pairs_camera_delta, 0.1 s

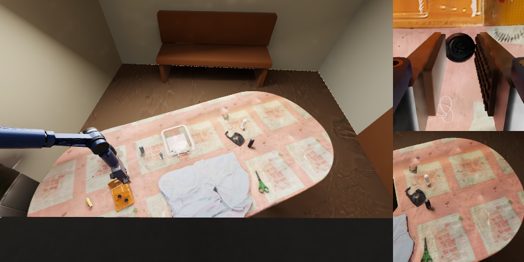R 510 -101 362, 0 -23 97, 100 -2 0, 75. L -370 262 914, 0 61 79, -49 -69 54, 19. Base. Camera 929, -1 -61 -79

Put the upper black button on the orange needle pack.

R: position x=+0 y=+0 z=+0 | L: position x=-19 y=+14 z=-12 grip=-5
